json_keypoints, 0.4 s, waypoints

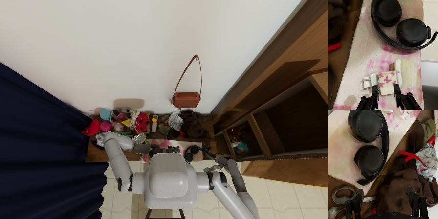R 178 -285 113, 46 54 -71, 47 53 71, 72. L 192 -50 76, 10 -61 -79, -99 -15 -1, 25. Camera 79 17 1323, 37 1 -93, -2 -100 -2
{"right": {"points": [122.7, -349.7, 197.9, 156.3, -309.7, 80.6, 199.1, -260.9, 145.3]}, "left": {"points": [179.7, 23.0, 170.2, 169.4, -53.7, 75.7, 214.0, -46.8, 76.0]}}

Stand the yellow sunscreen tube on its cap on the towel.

{"right": {"points": [122.6, -349.8, 197.7, 156.2, -310.1, 80.1, 199.4, -260.9, 145.4]}, "left": {"points": [297.9, 103.4, 184.0, 296.3, 43.3, 77.9, 339.3, 47.6, 83.8]}}
